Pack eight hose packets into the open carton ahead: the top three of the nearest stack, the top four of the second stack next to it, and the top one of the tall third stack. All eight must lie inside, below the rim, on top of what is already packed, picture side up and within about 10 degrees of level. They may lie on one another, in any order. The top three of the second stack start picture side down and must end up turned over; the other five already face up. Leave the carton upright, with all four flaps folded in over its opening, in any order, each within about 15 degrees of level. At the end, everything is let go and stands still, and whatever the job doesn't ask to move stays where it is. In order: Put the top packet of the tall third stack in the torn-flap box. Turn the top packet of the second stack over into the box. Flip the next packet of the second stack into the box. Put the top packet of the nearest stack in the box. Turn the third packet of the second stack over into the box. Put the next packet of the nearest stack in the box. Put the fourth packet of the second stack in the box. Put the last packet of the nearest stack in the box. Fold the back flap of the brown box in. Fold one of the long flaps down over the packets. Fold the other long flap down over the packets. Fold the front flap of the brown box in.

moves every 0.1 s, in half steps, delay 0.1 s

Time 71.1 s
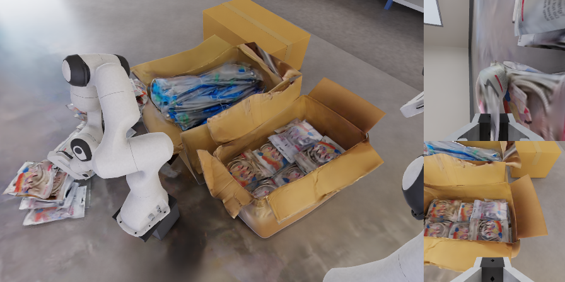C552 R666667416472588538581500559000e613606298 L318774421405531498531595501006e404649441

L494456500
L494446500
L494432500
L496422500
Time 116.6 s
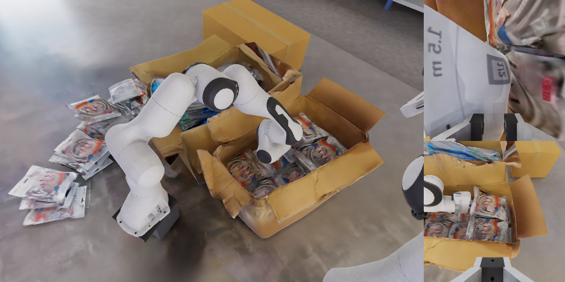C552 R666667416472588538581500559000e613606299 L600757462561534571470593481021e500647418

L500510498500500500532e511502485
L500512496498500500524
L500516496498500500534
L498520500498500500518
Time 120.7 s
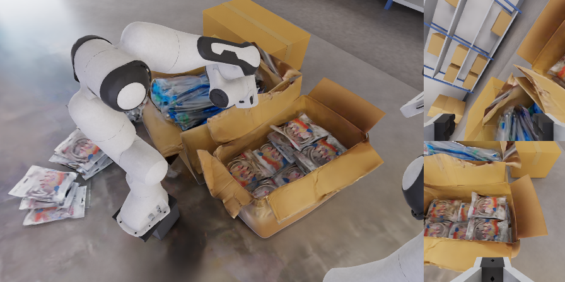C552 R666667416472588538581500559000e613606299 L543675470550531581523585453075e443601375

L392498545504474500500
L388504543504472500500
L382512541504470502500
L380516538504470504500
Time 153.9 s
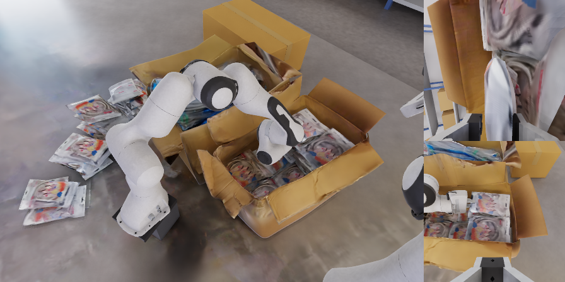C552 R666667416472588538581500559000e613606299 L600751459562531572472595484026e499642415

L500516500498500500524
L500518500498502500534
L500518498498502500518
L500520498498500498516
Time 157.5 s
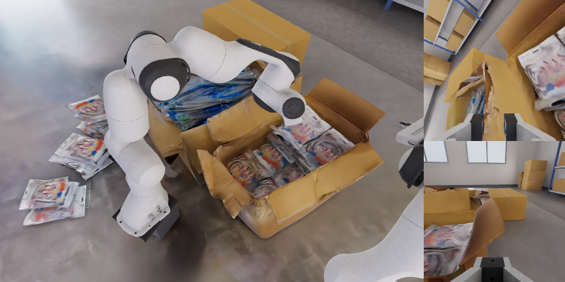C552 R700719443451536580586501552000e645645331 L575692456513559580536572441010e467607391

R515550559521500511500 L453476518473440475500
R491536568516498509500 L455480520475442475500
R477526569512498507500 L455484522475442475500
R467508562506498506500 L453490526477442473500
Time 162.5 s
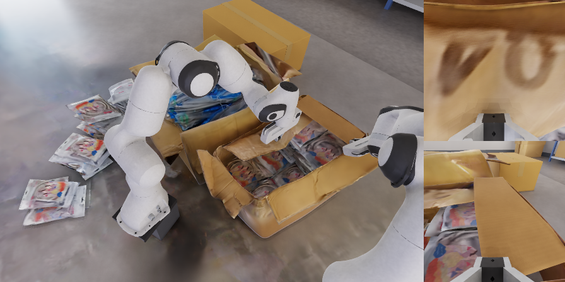C552 R654734430467562571590500543000e622624326 L576742441503600494578501562000e484622409

R513484381527492515500 L488454509
R520510375529494515500 L478434511
R524540377531498515500 L469406513502502502500
R525548383529500515500 L461394516
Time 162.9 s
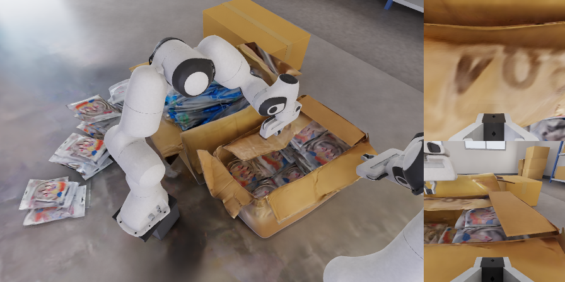C552 R657732407458544579588500547000e628618315 L573732443504600495579500562000e479618405

R513564397529500515500 L439388527504508502500
R506576406531498517500 L419392534502512502500
R478590459527498513500 L394412541502516502540
R458594506520496509500 L384428541502520502540
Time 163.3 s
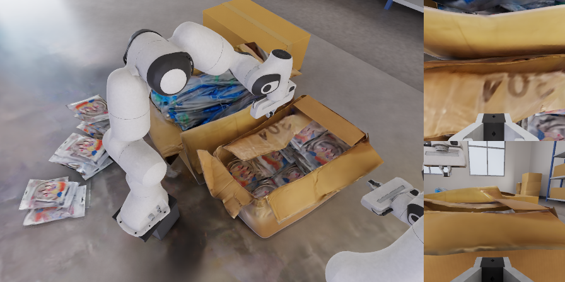C552 R659749385454519587588500547000e641627317 L557707450501600498584500555008e464607394

R441556563508492506500 L378440544502522502540
R446518579504490502500 L380438542500522502540
R474448551 L388440539500520500533
R491412516 L396446537502520500521
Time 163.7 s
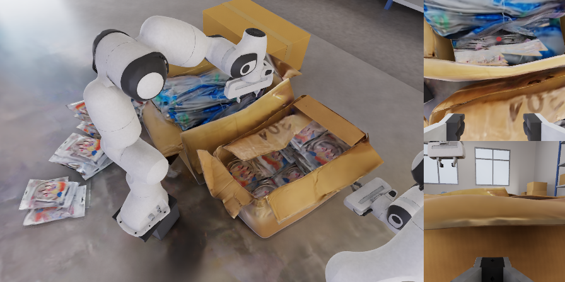C552 R649756397448514585585500552000e644635323 L535695458500600499590501543066e451602384

R500388496494502496500 L417460528502516500500
R496392502490500494500 L435468523500512500500
R479404529486498493500 L461480516500508500500
R472412543484500491500 L474488511500506500500
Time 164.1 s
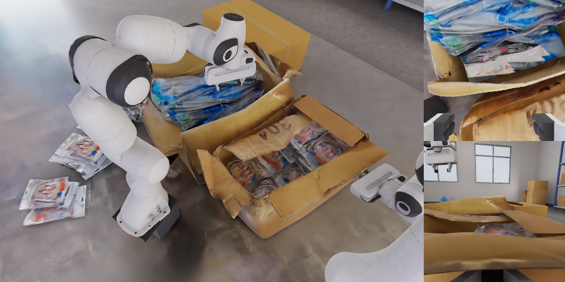C552 R649735400449519584585499552000e634621315 L518687464500600499594500533076e444601377

R461428560479500489500 L490496502
R455440570477502487500 L496498500
R450468580475500485500
R448486584473500485500
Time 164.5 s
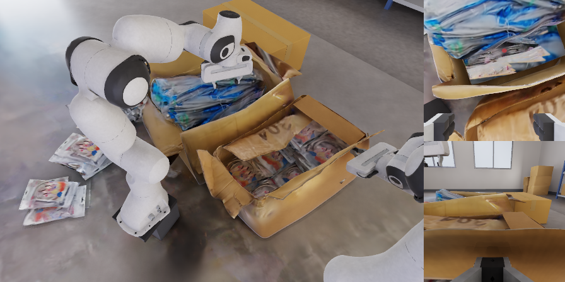C552 R641721413452536580585500552000e621613311 L516686465500600499595500531076e443601376

R448516584469500483500
R452534582467500479500
R457560570467500479500
R465574560469500481500
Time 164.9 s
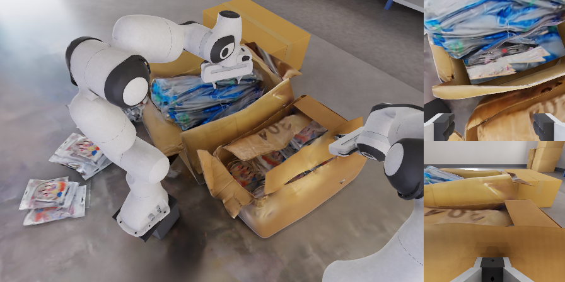C552 R629724430458558570585500552000e616616319 L516686465500600499595500531076e443601376

R480574537479500489500
R489566525488500495500
R498542508
R500526504498500498500
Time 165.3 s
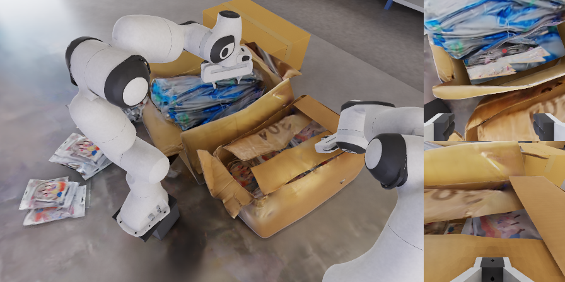C552 R625739438462570561585501552000e614625330 L516686465500600499595500531076e443601376

R498510500
hold
hold
hold
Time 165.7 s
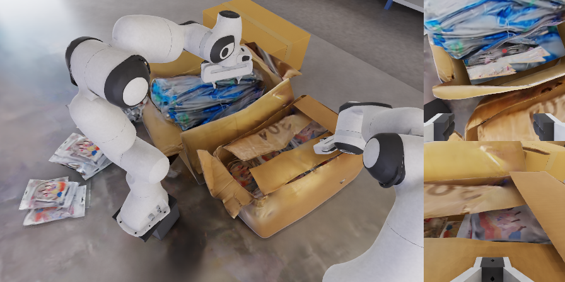C552 R625740438463570561585500552000e614626331 L516686465500600499595500531076e443601376

R496494494498498494500
R492486490498496492500
R477466479497492484500
R469450471499488480500
R454432456499482472500
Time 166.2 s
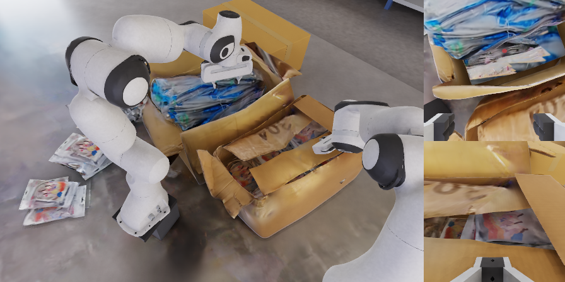C552 R622736436466574559583493556000e612623328 L516686465500600499595500531076e443601376

R444424449496476466500
R427416429496470458500
R412412420496464454500
R399424405496460452500
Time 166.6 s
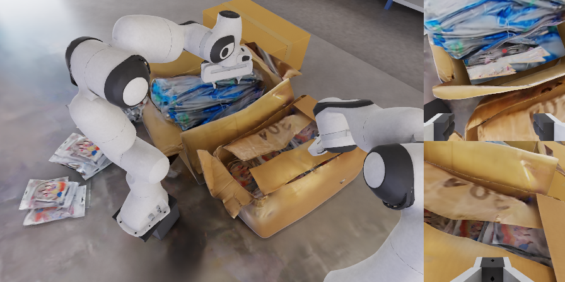C552 R608720426476582552565473571000e603612314 L516686465500600499595500531076e443601376

R410442410496464458500
R443470437497478472500
R451482444499480476500
R462492456499480480500
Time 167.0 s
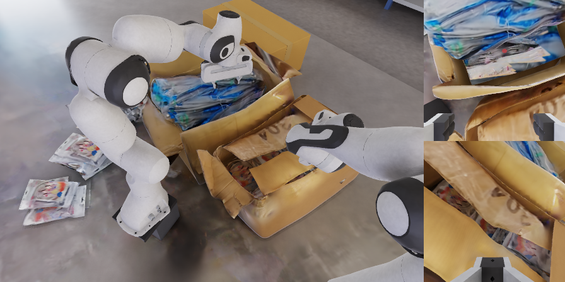C552 R591709410487587547537460584000e597604294 L516686465500600499595500531076e443601376

R433486435499478476500
R451488446501480480500
R428490425499472470500
R405492402498462462500
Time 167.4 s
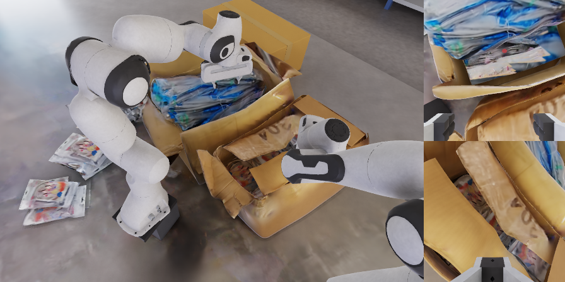C552 R579707400493589545514456589000e596602283 L516686465500600499595500531076e443601376

R385494387498458458500
R391498389498458460500
R399516399500456460500
R399528403504456462500
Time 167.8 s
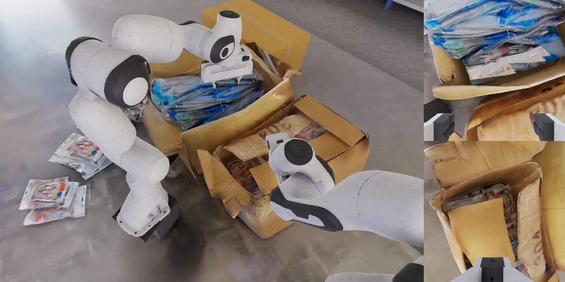C552 R555707378504590544472459587000e590602266 L516686465500600499595500531076e443601376

R408542406508456460500
R412550410512456457500
R416560418516458455500
R420568422516460453500
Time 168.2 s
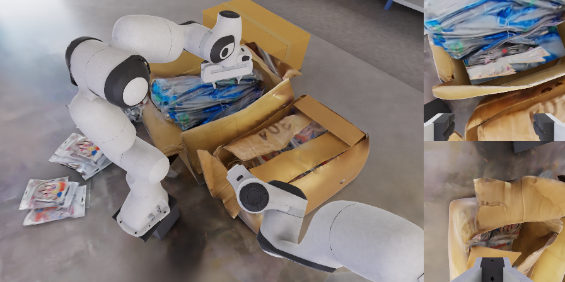C552 R534716358513584552433469567000e583604259 L516686465500600499595500531076e443601376

R425576429516464451500
R423580433516466451500
R440584459520474457500
R461578472518482465500e390562461
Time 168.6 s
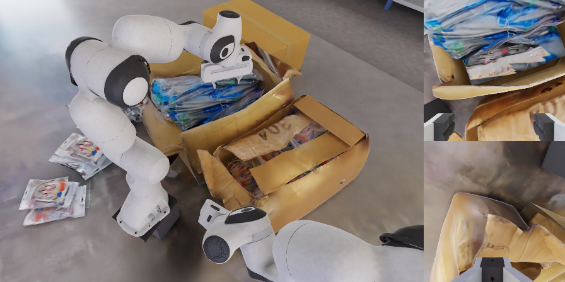C552 R519730344524572565411488545000e566612257 L516686465500600499595500531076e443601376

R467608472526484461500e356608421
R486626495530492467500e348644411
R499626520535498476500e364666420
R519586557524500489500
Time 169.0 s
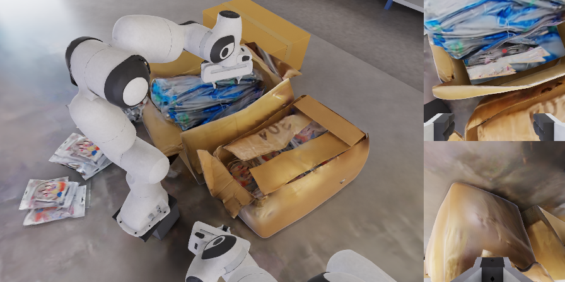C552 R516749341531553579407500537000e546628248 L516686465500600499595500531076e443601376

R527550575512500495500
R532508585
R528492583
R502446536
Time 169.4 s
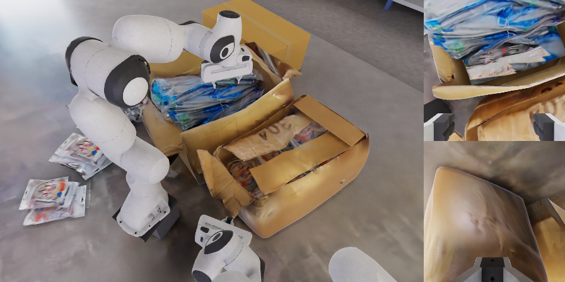C552 R521758356533546582407501537000e534645246 L516686465500600499595500531076e443601376

R482412495
R486376491
R504380502
R529400521
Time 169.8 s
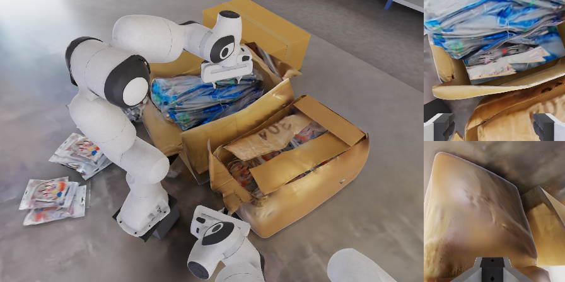C552 R517741357532546583407500537000e541634246 L516686465500600499595500531076e443601376

R539402528e560446493
R558416539e548460494
R568430547
R583456556498500500500
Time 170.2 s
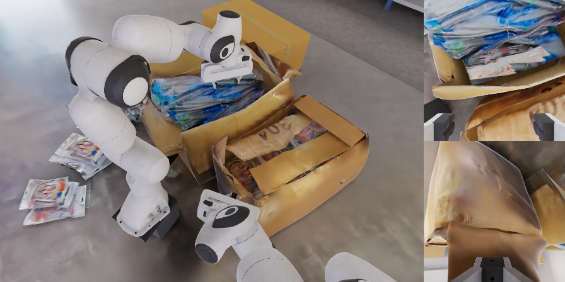C552 R525722363533545583407500537000e552623247 L516686465500600499595500531076e443601376

R589474562496500502500
R589502562482500507500
R585520562472500509500
R568536551466500512500
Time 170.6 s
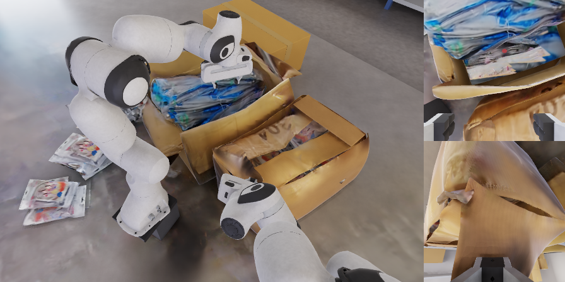C552 R542719375531553579407500537000e552620254 L516686465500600499595500531076e443601376

R552540540470500511500
R525534519482500507500
R514524509490500502500
R504502498496500498539
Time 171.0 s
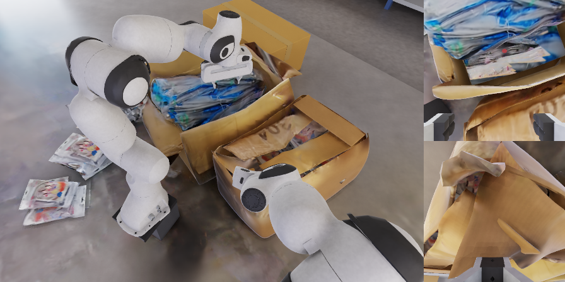C552 R551725382526569568407500537000e554615271 L516686465500600499595500531076e443601376

R504484494498500498539
R509454486500502500531
R513436477500502500509
R531416469500502498537
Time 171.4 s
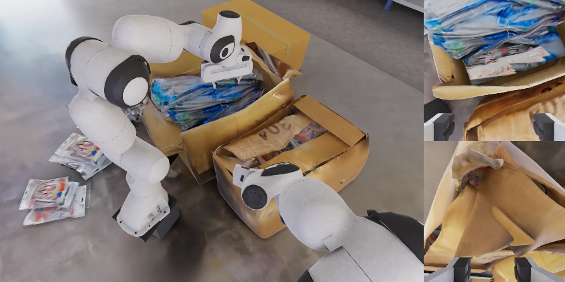C552 R551720381526569567407499537040e561611269 L516686465500600499595500531076e443601376

R546406466500500498537
R555412467500500500525
R553426470e566502411
R537456478
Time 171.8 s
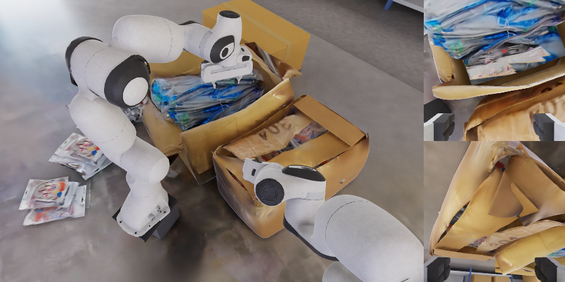C552 R558702376526569567407499537079e576607254 L516686465500600499595500531076e443601376

R524476489
R514492495
R508498498
R504500498
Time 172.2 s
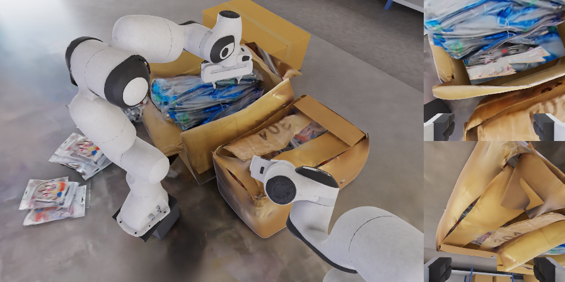C552 R562698374526569567407500537077e582608247 L516686465500600499595500531076e443601376

hold
hold
hold
hold
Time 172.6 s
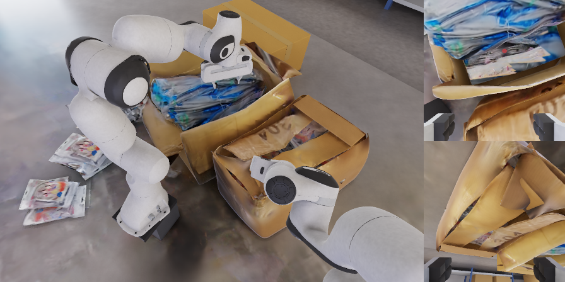C552 R562698374526569567407500537077e582608247 L516686465500600499595500531076e443601376

hold
hold
hold
hold
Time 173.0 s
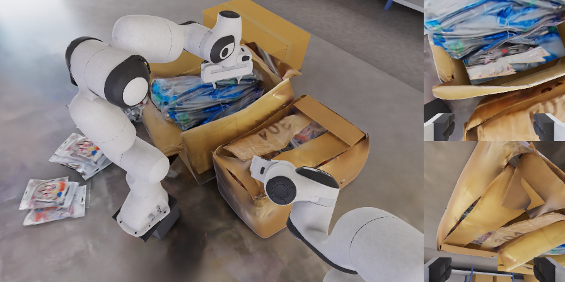C552 R563698374527569567407500537077e582608247 L516686465500600499595500531076e443601376

hold
hold
hold
hold
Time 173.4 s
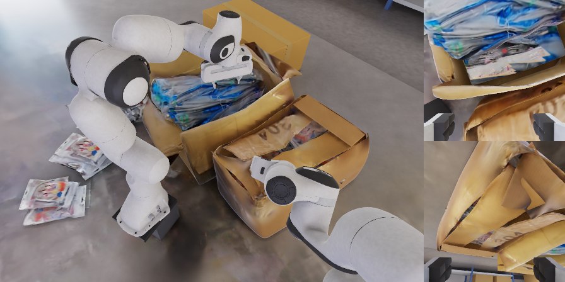C552 R563698374527569567407500537077e582608247 L516686465500600499595500531076e443601376

done
